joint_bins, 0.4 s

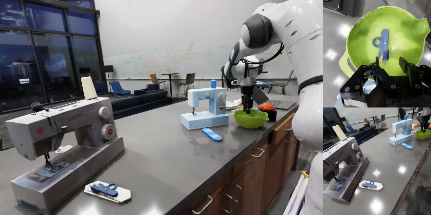R joints -26 29 -30 -98 14 123 -99, 403 -528 104, -4 -3 -100, -62 79 0, 54. Camera 31 491 414, 74 -63 -25, -66 -75 -7

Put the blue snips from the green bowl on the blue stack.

128 129 128 127 129 130 127 155
